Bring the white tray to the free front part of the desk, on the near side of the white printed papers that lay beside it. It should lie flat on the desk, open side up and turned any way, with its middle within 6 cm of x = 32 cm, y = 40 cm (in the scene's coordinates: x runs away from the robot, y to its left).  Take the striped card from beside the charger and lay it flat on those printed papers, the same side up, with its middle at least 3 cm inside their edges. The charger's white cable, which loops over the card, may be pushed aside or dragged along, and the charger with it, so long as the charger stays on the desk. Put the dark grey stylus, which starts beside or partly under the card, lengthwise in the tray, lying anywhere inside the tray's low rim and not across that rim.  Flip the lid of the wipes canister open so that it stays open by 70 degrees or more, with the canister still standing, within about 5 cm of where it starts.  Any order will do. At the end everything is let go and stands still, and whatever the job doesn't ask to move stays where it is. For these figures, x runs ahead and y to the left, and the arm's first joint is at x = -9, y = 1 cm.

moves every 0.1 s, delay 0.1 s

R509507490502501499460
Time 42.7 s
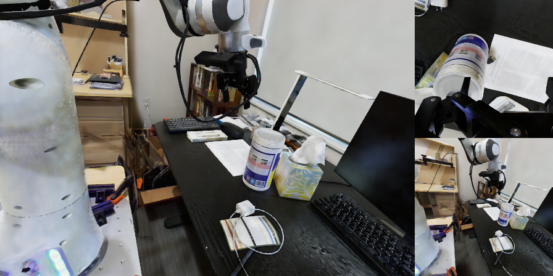C526 R529551410524597509438508578088e442439323

R518514480504502497460
R522518474505503496460
R526522468506503496460
R528523466506502495460
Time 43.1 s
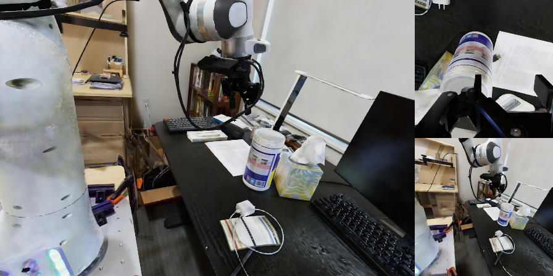C526 R533554406526596512440506580060e443439323

R526520468505502495460
R526521468505502495460
R526521468506502495465
R525520470505501495476
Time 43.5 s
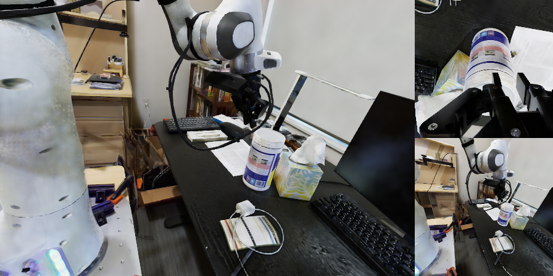C526 R541560397531594517444503582020e447439323

R524525472506501494486
R523528477507501494500
R520529481507501494500
R514523486504501496500
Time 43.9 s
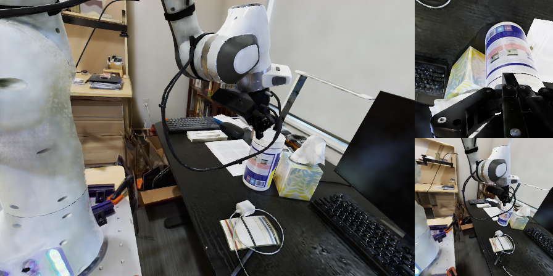C526 R549567389536590523445501584001e453440324

R510521493503500496500
R508518498503499495500
R507517500503499494500
R505517500502499494500
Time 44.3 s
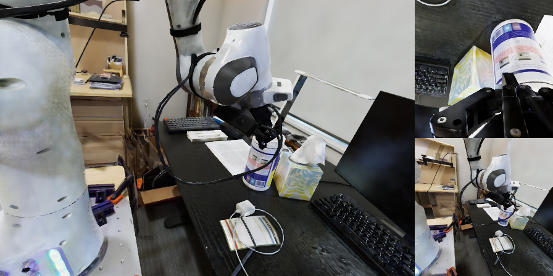C526 R552573388540588527446499584001e461442327

R502515502502499495500
R501513502501498495500
R503511499501499496500
R503510498501499496500
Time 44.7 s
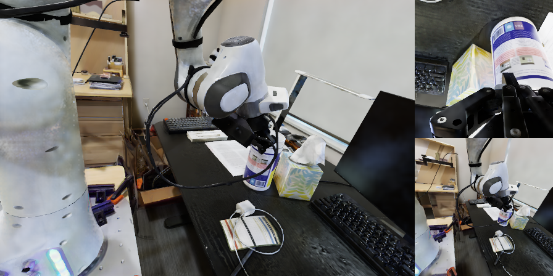C526 R553578389544585529446499584001e466444331

R503509499501499496500
R502507499501499497500
R501505498
R501502498
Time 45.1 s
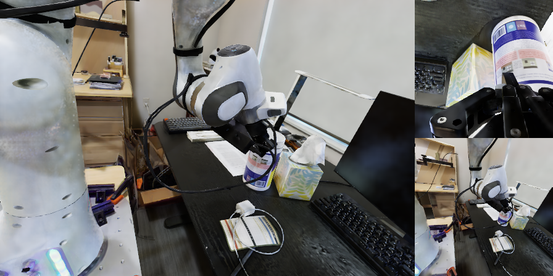C526 R553580389546583531446499584001e470445333

R501500498
R501499498
R501499498
R501499498
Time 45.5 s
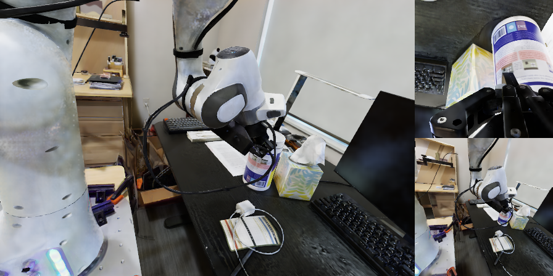C526 R554581389546583531446499584001e470446334

R500500498
hold
hold
hold
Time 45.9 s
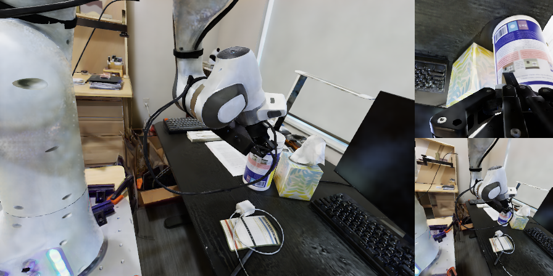C526 R554581388547583531445500584001e470446334

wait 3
R502498507500499500500
R504497514500498500500
R507497519
R509498523500498500500
R508497519
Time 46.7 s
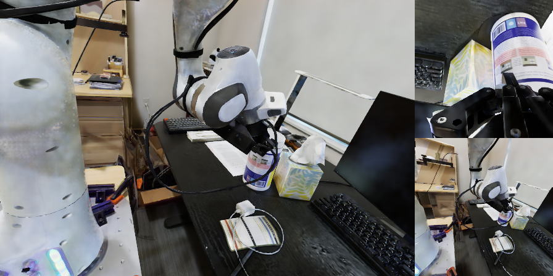C526 R554580391547582532443500582001e470446334

R507496514
R505493508
R504489505
R503481505
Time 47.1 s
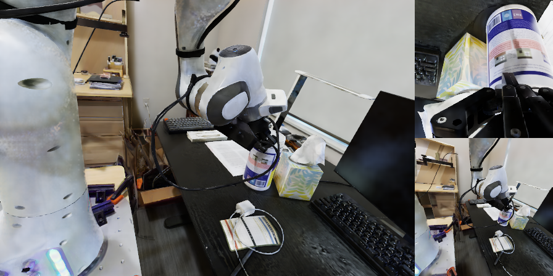C526 R556579394547582533442500582001e470446335

R502474506
R503465508499500502500
R503459511
R504459513
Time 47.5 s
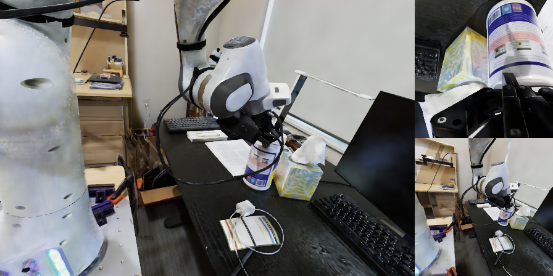C526 R557573395547582533442501581001e467445333

R504460515500500502500
R497468504
R491475493500502502500
R485497482500503503500
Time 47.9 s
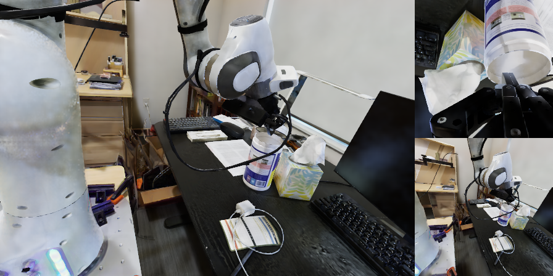C526 R559563398547582533441501581001e461442329

R481516476500504503500
R483520478500504503500
R489528487500503502500
R496535496
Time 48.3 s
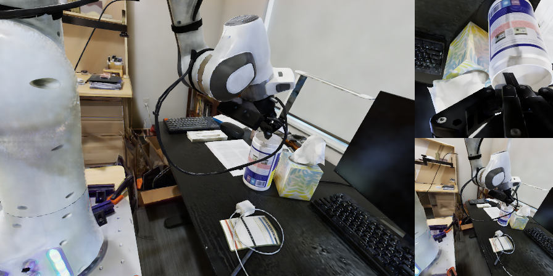C526 R555566392546583532442501582001e460441328

R500532501
R506525510501501501500
R511515518
R514497523502500500500
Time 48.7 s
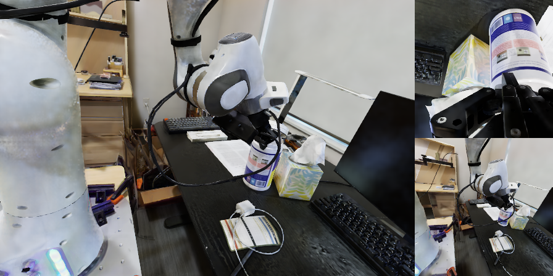C526 R554575391546583531442502581001e465443331

R515485526
R512473526501499502500
R510467525500499504500
R509462525498499506500
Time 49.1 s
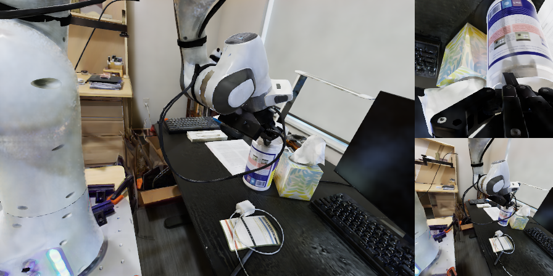C526 R558572396546582532441502581001e466444333

R510459524497500507500
R512462526496500508500
R513466529496500508500
R515473534496499508500
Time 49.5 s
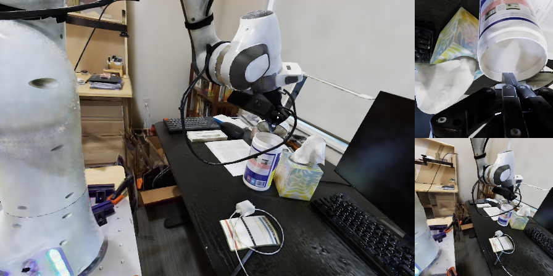C526 R562562403542586531439501579001e462442330

R516479538496499508500
R516487537496499508500
R515495535496499507500
R513501531497500506500
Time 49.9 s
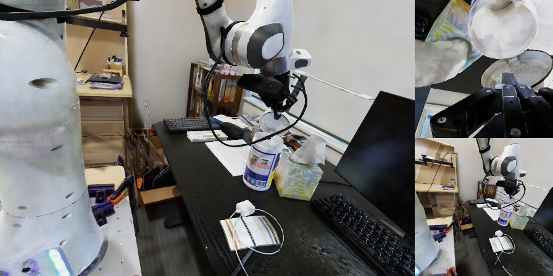C526 R566554412536589528437501577001e463443332

R511504527497500506500
R504503518498501505500
R499500510499501504500
R490496493500501503500
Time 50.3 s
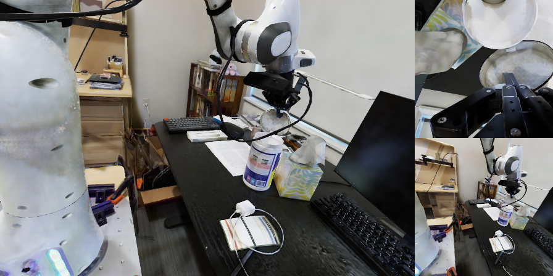C526 R570555416533590526436501576001e467445335

R483492479500501503500
R482492477500501503500
R480490466500501503500
R479490460
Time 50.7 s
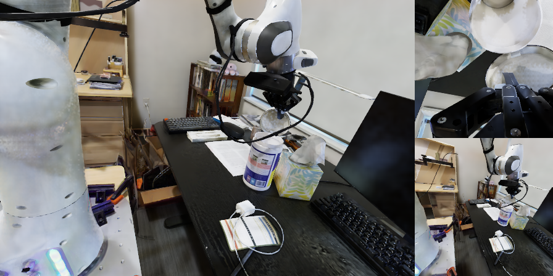C526 R569555412533591525436502577001e465444333

R479491458
R481492454
R483493453
R484494456
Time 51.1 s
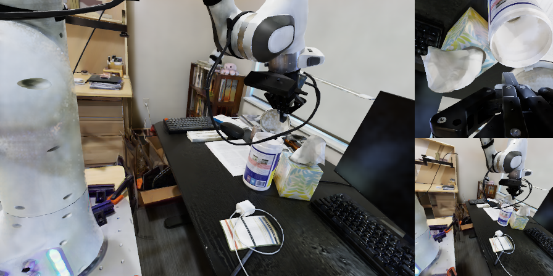C526 R567553400533591525436502577001e460441328

R486495455
R486495457
R487495460
R488495472
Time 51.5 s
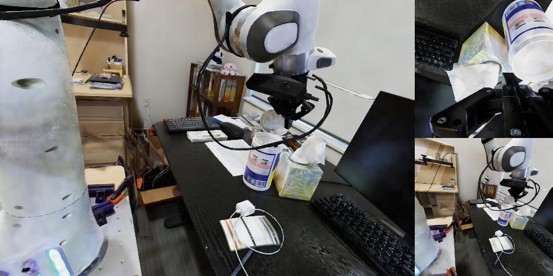C526 R566553385532591524436502577001e455440323

R488495478
R489495482
R490495483
R491495485
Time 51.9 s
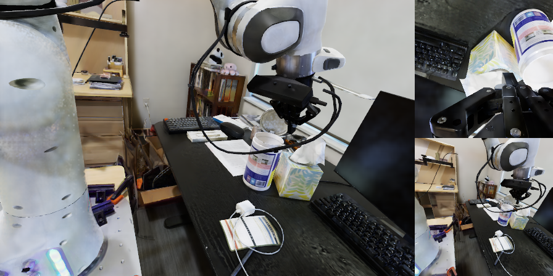C526 R565553377532592524436502577001e452439319

R492495487
R492495490
R492495492
R492495492
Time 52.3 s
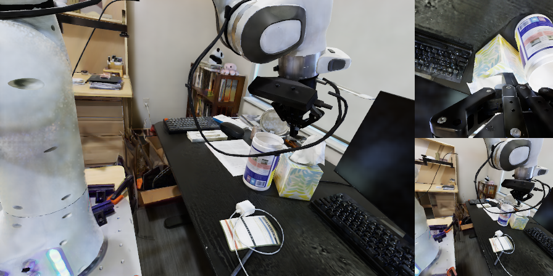C526 R564553373533591524436503577001e450439318

R492495493
R492495494
R492495497
R492495499502500502500
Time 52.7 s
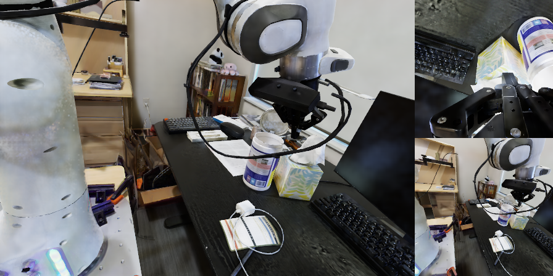C526 R564553370533591524436503577001e449439317

R493495501502500502500
R493495502503500502500
R493495502503500502500
R493495502502500502500
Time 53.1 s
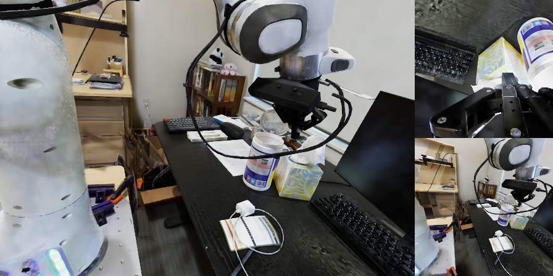C526 R564553369533591524436502577001e449438317

R493496502
R495496502
R497498501
R498500501
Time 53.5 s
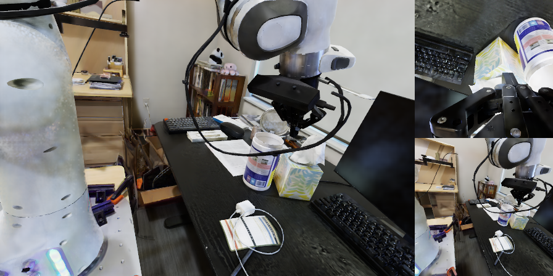C526 R563552370531591526436500577001e447438316

hold
hold
hold
hold
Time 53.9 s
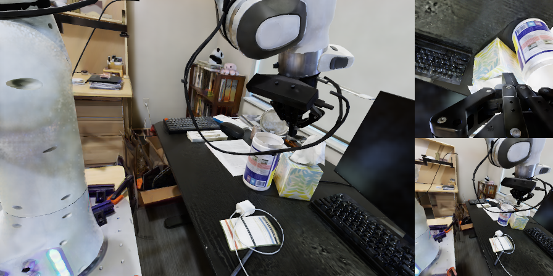C526 R562552370531592526436500577001e447438316

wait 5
R503502501e504500502
R506506501499498502500e510501506
R511513501497495506500e521502511
R517521500494492510500e535505518
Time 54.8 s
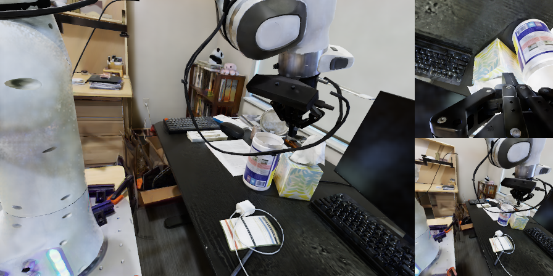C526 R562553370530592526435500576001e448438316

R525528500492489513500e549509524
R531536499491485516500e562514530
R534544497491482519500e573522534
R535552494492480522500e581530536
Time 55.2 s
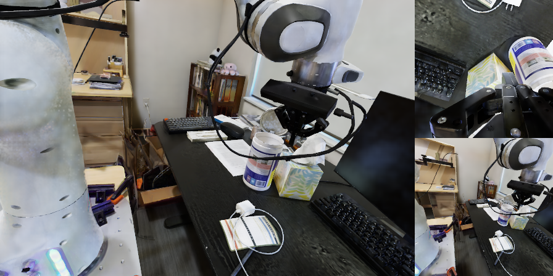C526 R564560369514597522427495568001e458440321

R534557491493478524500e587540536
R532561488494477525500e589550534
R528563486496476526500e589559532
R522564484498476527500e586568528
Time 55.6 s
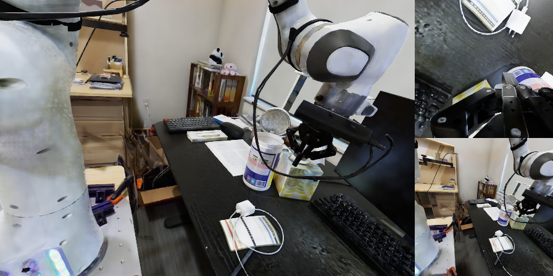C526 R569574365485598515416480551001e478449329

R517563482501476528500e581575524
R511561481503476528500e574581520
R506557480504478527500e566584516
R502552480505479525500e556584512
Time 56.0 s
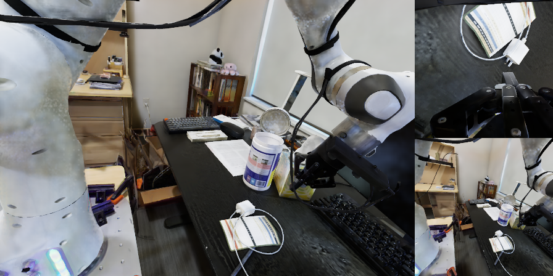C526 R569591360454588510416454528001e499466335

R499546481506482523500e547581508
R497539482506484520500e537575506
R497532484505487517500e529566504
R498525487503490513500e521555503
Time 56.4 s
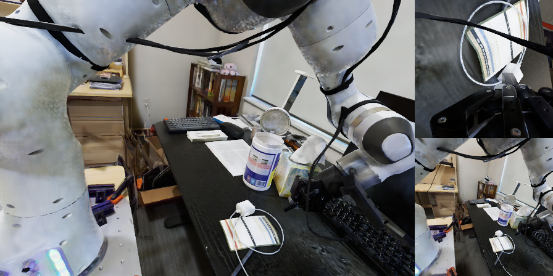C526 R565603354433574506427432509001e512486336

R501517491502493509500e514541503
R504511494500496504500e508528503
R506506496498497502500
R506503497497498500500
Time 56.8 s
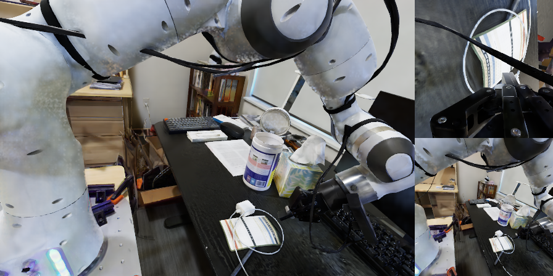C526 R563608352426567505433425501001e516496336

R505502497497499500500
R504503496497499500500
R503504495497499500500
R502505496497499500500
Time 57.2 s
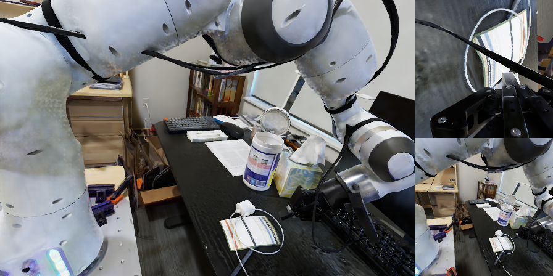C526 R564608352425566504434425500001e517497336

R501504497
R500503500
R500501501
hold
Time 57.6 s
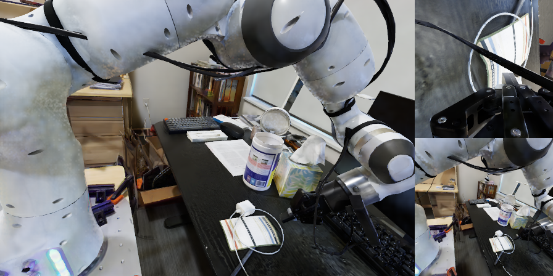C526 R565609351425566502434425501001e517499337

hold
R500498499
R500499499
hold
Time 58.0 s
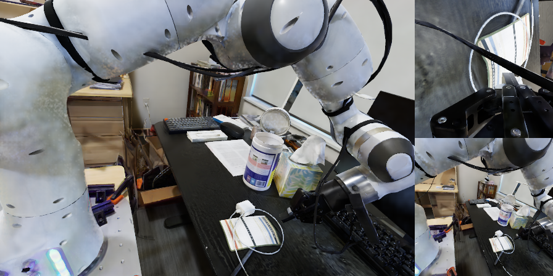C526 R565609351425567501433425501001e517499337

hold
hold
R499505503500501500514
R498512506500502500514
R498517507500502500512
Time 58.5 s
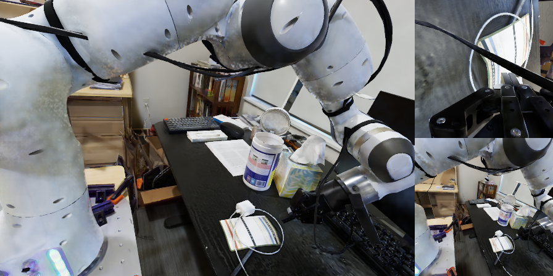C526 R565609351425567501433425501008e517499337

R499522508
R501523508
R503523508
R505522507
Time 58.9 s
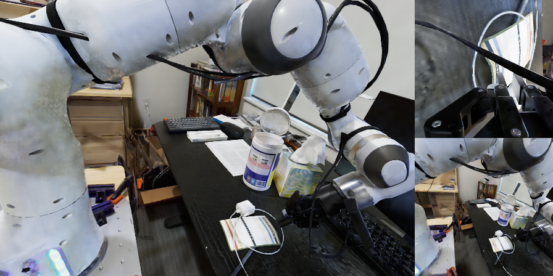C526 R563613352424565502435424502015e518502338

R505520506
R505517506
R505514506
R505511506
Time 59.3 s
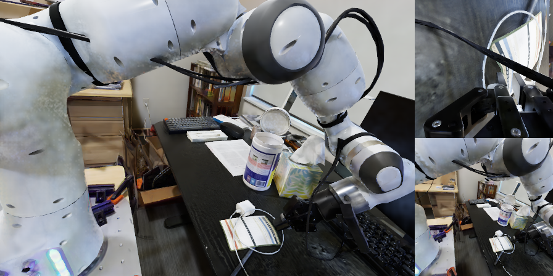C526 R563617352424565501435424502015e518505338

R504510506
R501509505
R499508505
R496507504
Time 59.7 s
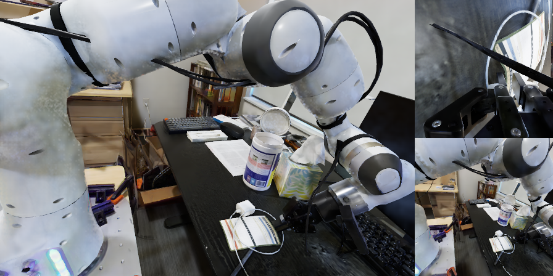C526 R563618352424565501435424502015e518505338

R494507504
R491506503
R490504504
R489503503
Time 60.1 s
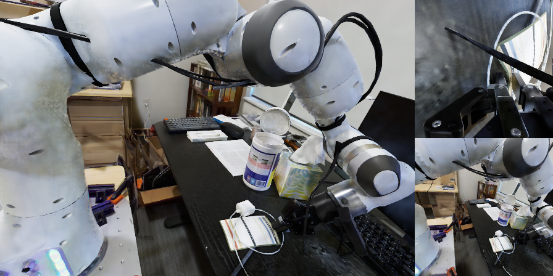C526 R562619351424565501435424503015e518505338

R488503503
R489503503
R491503503
R493503504
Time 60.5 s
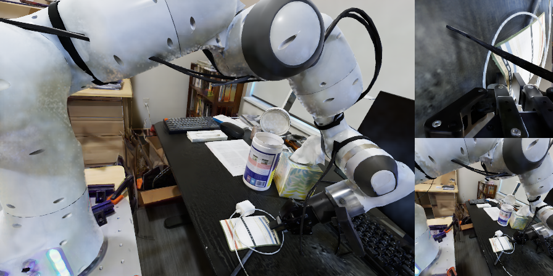C526 R560619351424565502435424503015e518503338

R495503504502500498500
R496503504502500498500
R496503504
R496502503
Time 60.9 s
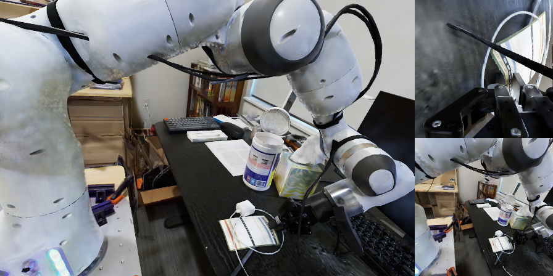C526 R560619351425566502434425503015e517502339

R496502502
R497502500
R499502499
R500502499
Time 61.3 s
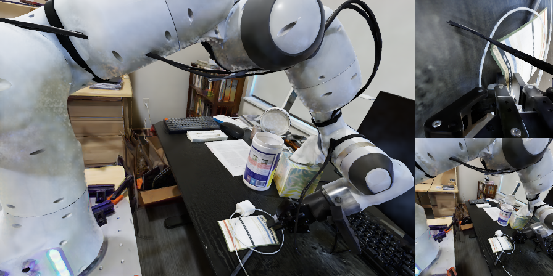C526 R559619352425567503433425502015e517500339

R500502499
R500502499
R500502499
R500502499
R500502499
R500502499
R500502499
R500502499
R499501499500500500486
R498499498500500500486
R496485498500500500488
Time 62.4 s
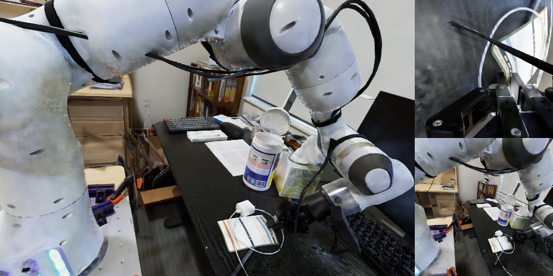C526 R559619352425566503434425502011e517500339

R496469498500500499492
R495455498500500499492
R494444498500500499492
R492438497499500498493
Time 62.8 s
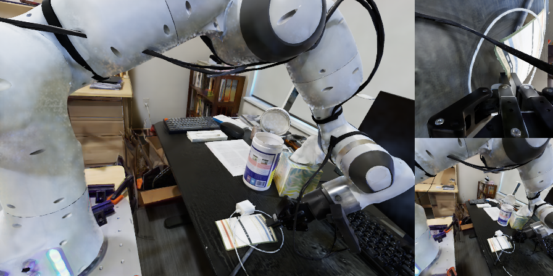C526 R557615352425566504434425502007e515496338

R489436495498500498494
R488437494496503491495
R487439492495506485500
R487440492494509480500
